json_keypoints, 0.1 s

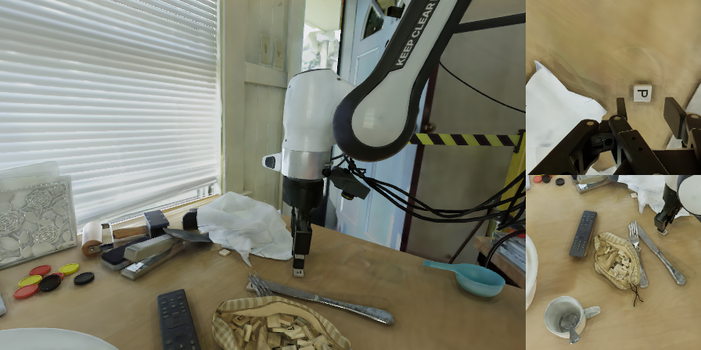R 536 -11 39, 1 0 -100, -17 99 0, 42. Camera 500 452 313, 23 -95 -23, -97 -24 2
{"arm": {"points": [534.4, -10.9, 158.6, 541.3, -41.6, 38.7, 530.7, 19.5, 38.5]}}

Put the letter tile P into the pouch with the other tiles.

{"arm": {"points": [533.1, -9.5, 157.3, 539.9, -40.1, 37.4, 529.3, 21.0, 37.3]}}
